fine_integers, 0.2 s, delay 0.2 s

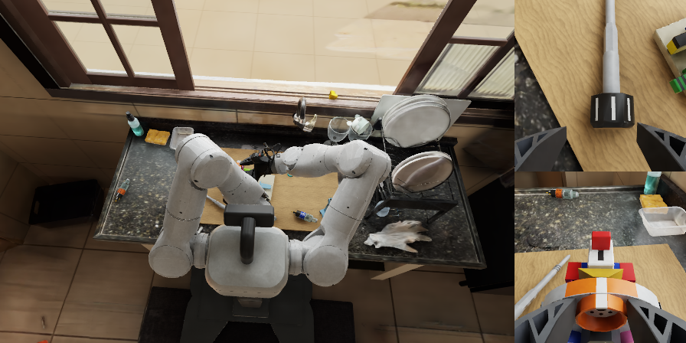R 389 60 153, 11 86 -50, 99 -13 0, 34. L 226 85 79, 21 35 -91, 86 -50 1, 62. Camera -178 -25 1209, 47 2 -88, 6 -100 1
38872,5972,15311,-17023,-14945,-9820,3445,22610,8503,7902,-25004,-14385,-5435,6219

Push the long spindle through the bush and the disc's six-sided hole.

38846,5996,15331,-17041,-14949,-9819,0,23826,8414,6645,-25137,-14191,-5460,6276
